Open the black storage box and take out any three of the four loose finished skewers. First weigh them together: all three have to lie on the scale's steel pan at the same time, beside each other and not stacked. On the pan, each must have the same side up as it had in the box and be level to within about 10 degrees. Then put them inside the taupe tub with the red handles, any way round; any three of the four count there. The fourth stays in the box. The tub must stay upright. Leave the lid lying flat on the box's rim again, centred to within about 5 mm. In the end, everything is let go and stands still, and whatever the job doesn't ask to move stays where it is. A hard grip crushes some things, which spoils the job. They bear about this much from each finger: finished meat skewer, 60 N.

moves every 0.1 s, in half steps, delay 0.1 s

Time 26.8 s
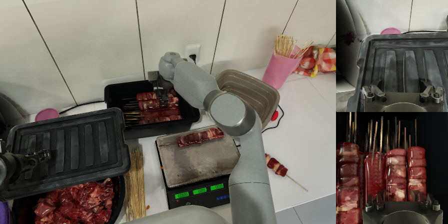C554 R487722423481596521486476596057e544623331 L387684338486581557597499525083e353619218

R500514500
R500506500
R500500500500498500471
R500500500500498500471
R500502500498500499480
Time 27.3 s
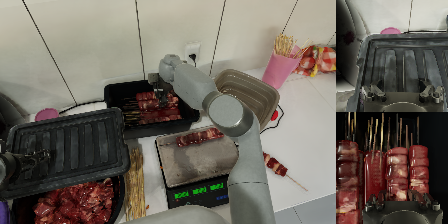C554 R487724423481596521485476596046e544625331 L387684338486581557597499525083e353619218

R501502498498500499486
R501502498500500500486
R501502498500500500486
hold
hold
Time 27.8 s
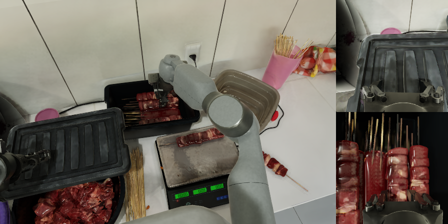C554 R487724423481596521485476596043e543624331 L387684338486581557597499525083e353619218

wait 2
R500486500
R500470500
R499432502
R500398506
R514384496
R526390480
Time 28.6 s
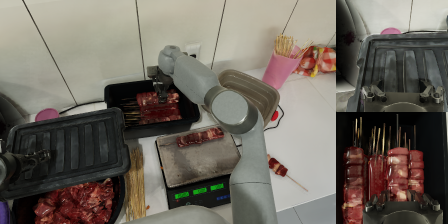C554 R487712421481596519485478596043e547618329 L387684338486581557597499525083e353619218

R553426444
R572458421504498501490
R586484402
R589492399502498501490
R587494398
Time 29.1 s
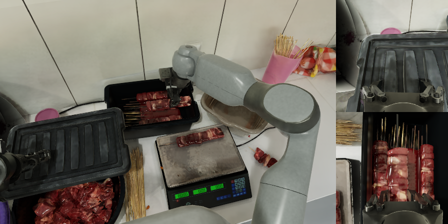C554 R501701403481596520484477596043e571604320 L387684338486581557597499525083e353619218

R585494397501498502490
R583494399501496502490
R581496398
R580496396
R580496396501498502490
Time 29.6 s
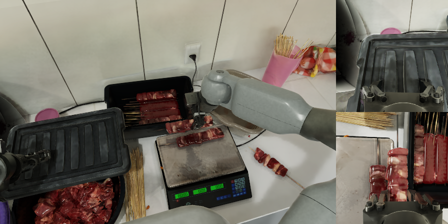C554 R522701376482596519480477595043e600604302 L387684338486581557597499525083e353619218

R569510410
R557526423
R533542451
R510550478
R503542497
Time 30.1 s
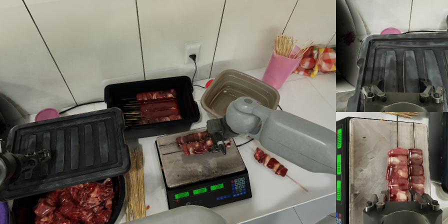C554 R537708357481596519480477595043e617615284 L387684338486581557597499525083e353619218

R501534496
R499516502
R499504502
R499498504
R499496504
